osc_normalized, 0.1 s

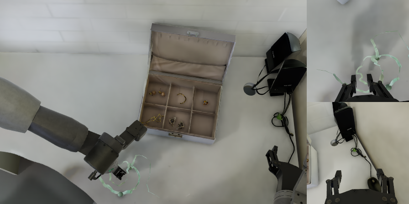R 467 -223 213, 80 11 -59, 14 -99 0, 72. L 237 156 22, 1 0 -100, -14 -99 0, 23. Camera 156 -27 1119, 27 16 -95, 51 -86 0

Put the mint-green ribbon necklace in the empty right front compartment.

[0.000, 0.000, 0.000, 0.000, 0.000, 0.000, -1.00, -0.001, 0.001, -0.013, 0.000, 0.000, 0.000, 0.33]
